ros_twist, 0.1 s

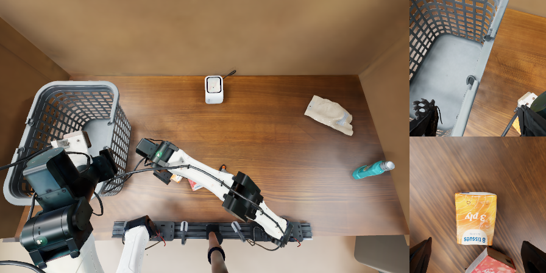R 234 167 95, 6 9 -99, 84 -55 0, 79. L 210 327 365, 68 25 -69, 34 -94 0, 72. Camera 68 27 885, 36 1 -93, 0 -100 0

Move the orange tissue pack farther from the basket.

right_twist: {linear: {x: 0.006, y: 0.029, z: -0.153}, angular: {x: 0.02, y: -0.03, z: -0.10}}
right_gripper: {position: 0.080}
left_twist: {linear: {x: 0.000, y: 0.000, z: 0.000}, angular: {x: 0.00, y: 0.00, z: 0.00}}
left_gripper: {position: 0.072}
